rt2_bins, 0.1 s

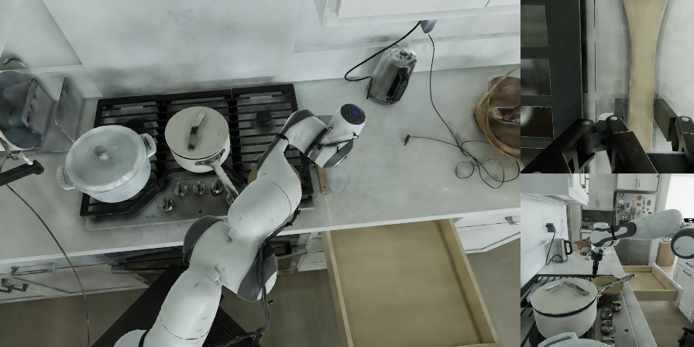R 768 65 14, 4 15 -99, 70 -71 -8, 34. Camera 195 -135 1050, 35 29 -89, 64 -77 0

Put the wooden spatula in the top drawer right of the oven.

0 128 128 128 128 128 128 157
